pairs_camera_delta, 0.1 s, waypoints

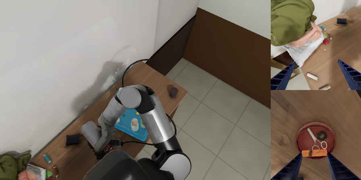R -187 341 976, 1 49 87, 7 87 -49, 59. L -471 577 668, -25 -37 89, 94 -29 15, 103. Camera 1063, -2 -50 -87

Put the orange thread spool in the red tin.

R: position x=+1 y=+6 z=+1 rotation rx=-0.2 ry=-0.1 rz=-0.4 grip=-6
